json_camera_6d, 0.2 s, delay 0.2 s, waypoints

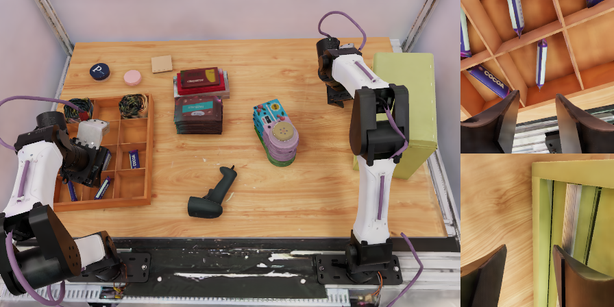R 356 -154 1079, 55 10 83, 83 -8 -55, 50. L -358 66 941, 11 20 97, 95 28 -17, 39. Camera 936, -3 -48 -88
{"right": {"position": [0.356, -0.154, 1.079], "rotation": [-0.012, -0.992, 0.129, 0.832, -0.082, -0.549], "gripper": 0.050}, "left": {"position": [-0.358, 0.066, 0.941], "rotation": [0.303, -0.940, 0.156, 0.946, 0.277, -0.166], "gripper": 0.039}}

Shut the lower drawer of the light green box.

{"right": {"position": [0.355, -0.155, 1.079], "rotation": [-0.008, -0.991, 0.134, 0.826, -0.082, -0.557], "gripper": 0.050}, "left": {"position": [-0.355, 0.062, 0.942], "rotation": [0.334, -0.934, 0.127, 0.932, 0.308, -0.189], "gripper": 0.039}}
